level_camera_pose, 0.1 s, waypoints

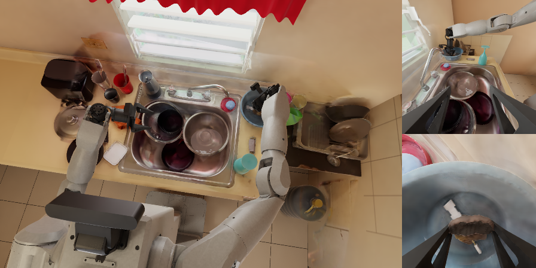R 328 1114 507, -14 97 18, 78 0 62, 68. L -228 890 327, 96 26 -7, -6 -3 -100, 72. Camera 1304, 0 96 28, 100 0 0
R582778377486597518578500562068 L443722332596526493494497400072

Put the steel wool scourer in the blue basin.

R581779377486597518577499564057 L443723332596526493494498400074
